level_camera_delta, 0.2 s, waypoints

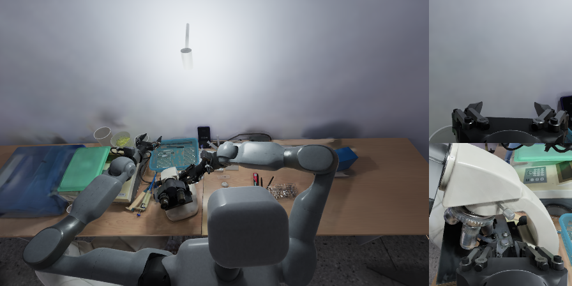R -200 875 479, -78 62 -11, -14 0 99, 31. L -361 803 726, 20 27 94, 98 3 -21, 89. Camera 1068, -2 77 64, 100 3 0

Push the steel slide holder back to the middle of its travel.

R493502498500500500499
